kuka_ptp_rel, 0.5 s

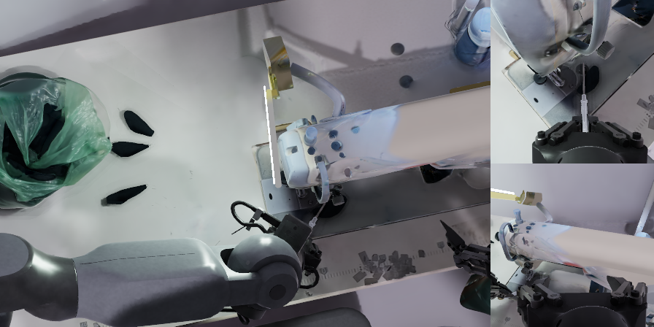R joints 44 -61 -106 139 41 -21 -16, 301 -333 236, 79 21 -58, 27 -96 2, 89. L joints 0 -74 81 -97 -101 24 -50, 356 -125 24, 34 -33 -88, -70 -71 0, 9. Camera 92 32 1321, 30 -7 -95, -22 -98 0

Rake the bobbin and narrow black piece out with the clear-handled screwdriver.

L: PTP_REL {A1 -11.29, A2 7.63, A3 10.38, A4 -2.34, A5 12.79, A6 0.27, A7 23.21}
L: GRIP(0.0)
